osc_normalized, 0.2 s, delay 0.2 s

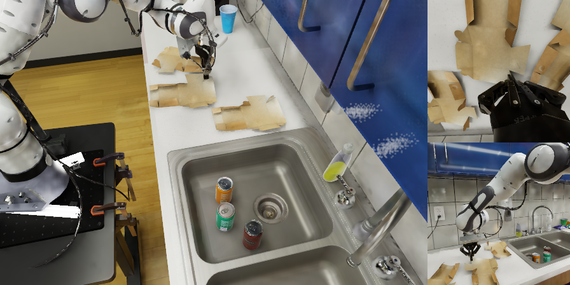R 597 397 47, 2 0 -100, 1 100 0, 2. Camera 407 -573 789, 14 62 -77, 97 -22 0

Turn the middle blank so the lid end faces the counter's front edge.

[-0.001, 0.006, -0.004, -0.001, -0.001, 0.017, 0.99]
